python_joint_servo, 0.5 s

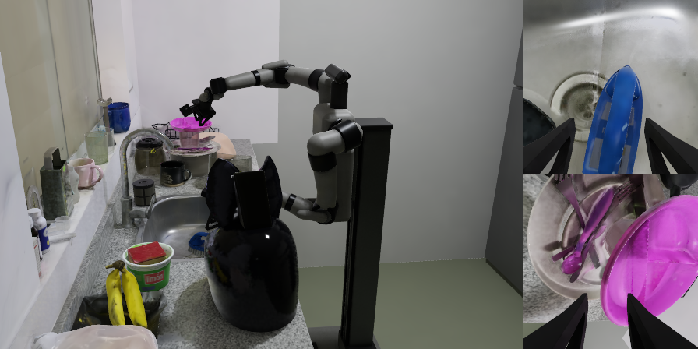R joints -82 59 -68 -88 14 76 -44, 529 -448 267, 24 -47 -85, 49 -69 53, 32. L joints 19 -4 -31 -122 -4 68 17, 497 -20 -23, 65 -15 -75, -23 -97 0, 57. Torso joints 652. Base. Camera 484 1761 821, -10 -93 -34, -99 10 0
right.servo_j([-1.425, 1.025, -1.195, -1.532, 0.251, 1.328, -0.760])
right.gripper.move(0.032)
left.servo_j([0.325, -0.072, -0.539, -2.123, -0.066, 1.194, 0.296])
left.gripper.move(0.057)
torso.move(0.652)
base.move(0.000, 0.000, 0.000)

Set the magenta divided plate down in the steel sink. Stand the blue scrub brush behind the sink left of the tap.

right.servo_j([-1.442, 1.061, -1.227, -1.546, 0.304, 1.302, -0.721])
left.servo_j([0.325, -0.074, -0.543, -2.100, -0.044, 1.168, 0.317])
left.gripper.move(0.058)
